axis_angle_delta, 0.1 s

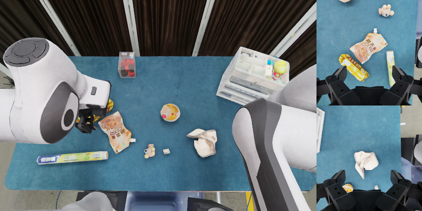R 325 -253 305, -3 1 -100, -100 1 3, 85. L 328 232 297, 2 -2 -100, -100 -4 -1, 85. Camera 162 7 861, 36 4 -93, 12 -99 0

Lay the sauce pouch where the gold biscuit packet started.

right position: 0.0 0.0 0.0; gripper: 8.5
left position: 0.1 2.4 2.9; rotation: 0.82 0.12 -0.56 2.5; gripper: 8.5
